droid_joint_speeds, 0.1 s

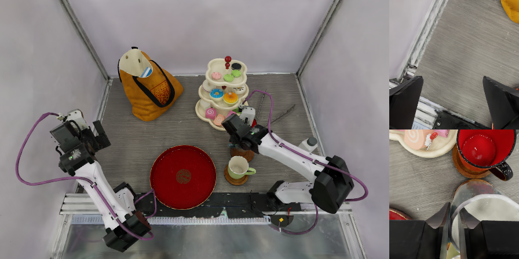R joints 43 72 52 -39 32 46, 256 -154 138, 68 -8 -73, -18 -98 -6, 9. L joints 39 44 60 -57 10 9, 178 418 248, 69 33 -65, 43 -90 -1, 86. Camera -185 -6 963, 50 4 -86, 1 -100 -4

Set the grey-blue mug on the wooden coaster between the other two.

[0.02, 0.03, -0.16, 0.13, 0.00, 0.01, 1.00, 0.00, 0.00, 0.00, 0.00, 0.00, 0.00, 0.01]
